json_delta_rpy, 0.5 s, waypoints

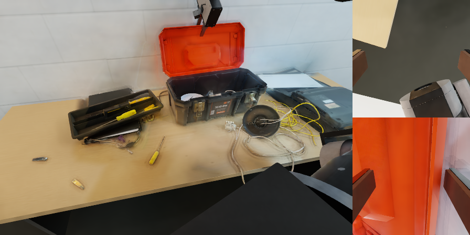R 808 -558 321, 51 -14 -85, 82 -23 53, 54. L 493 462 278, 0 1 -100, -100 0 0, 74. Base. Head -30 42. Camera 121 -31 539, 64 -37 -67, -50 -87 0

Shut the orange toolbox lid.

{"right": {"position": {"x": -21.4, "y": 6.0, "z": 5.5}, "rotation": {"roll": 0.0, "pitch": -0.2, "yaw": 0.0}}, "left": {"position": {"x": 0.0, "y": 0.0, "z": -0.1}}, "base": {"forward": 0.0, "left": 0.0, "turn_left": 0.1}}
